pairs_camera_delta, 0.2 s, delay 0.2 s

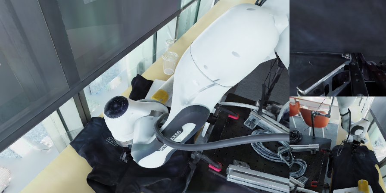R -38 224 792, 11 58 81, -50 73 -46, 8. Camera 747, 0 -72 -69

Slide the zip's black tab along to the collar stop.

position x=-29 y=+38 z=-42 rotation rx=+0.2 ry=+1.5 rz=+1.4 grip=-8
